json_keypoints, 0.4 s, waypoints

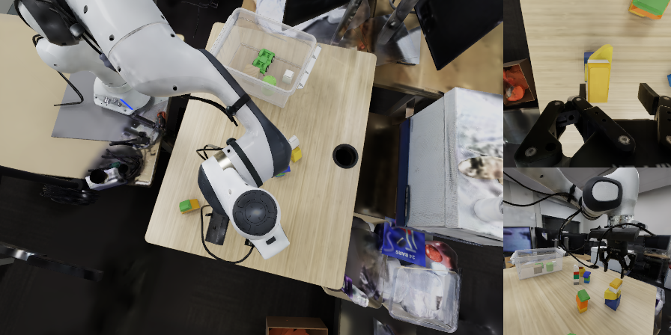R 543 -444 153, 2 -1 -100, 10 99 -1, 68. Camera 531 -458 876, -3 22 -98, 99 12 0
{"arm": {"points": [540.1, -442.7, 273.2, 538.0, -487.2, 153.5, 547.0, -400.0, 153.0]}}

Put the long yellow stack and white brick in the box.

{"arm": {"points": [547.2, -455.3, 269.1, 541.0, -499.2, 149.3, 552.2, -412.5, 148.9]}}
